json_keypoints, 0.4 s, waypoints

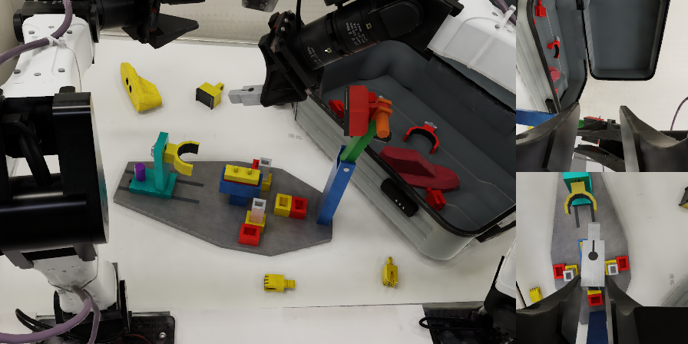R 266 78 273, 25 68 -69, 95 -32 3, 21. L 370 193 334, 61 -77 -17, 8 -15 98, 38. Camera -252 190 710, 63 -15 -76, -8 -99 13
{"right": {"points": [235.2, -2.8, 355.9, 246.5, 84.9, 272.2, 285.0, 71.6, 273.5]}, "left": {"points": [296.6, 285.8, 354.1, 372.0, 188.4, 361.9, 367.3, 197.2, 305.2]}}

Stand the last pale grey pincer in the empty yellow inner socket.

{"right": {"points": [177.4, 11.6, 306.0, 201.1, 45.2, 192.9, 218.6, 51.4, 200.1]}, "left": {"points": [294.6, 285.8, 357.0, 369.5, 187.9, 364.7, 364.5, 197.0, 307.1]}}
